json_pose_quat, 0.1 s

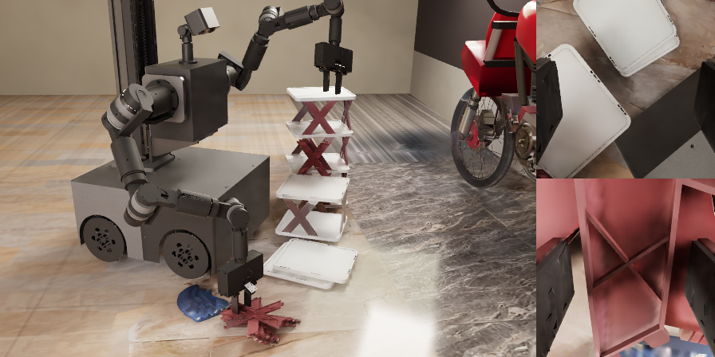R 373 -399 45, 0 1 -100, -34 -94 -1, 45. L 475 230 617, 8 -37 -93, -53 -80 27, 52. Camera 946 -1667 973, -34 88 -34, 93 36 0
{"right": {"position": [0.373, -0.399, 0.045], "rotation": [0.003, -0.985, 0.170, -0.001], "gripper": 0.045}, "left": {"position": [0.475, 0.230, 0.617], "rotation": [0.169, 0.945, -0.267, 0.089], "gripper": 0.052}}

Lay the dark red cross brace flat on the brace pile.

{"right": {"position": [0.374, -0.398, 0.045], "rotation": [0.004, -0.985, 0.171, -0.001], "gripper": 0.044}, "left": {"position": [0.474, 0.230, 0.617], "gripper": 0.051}}
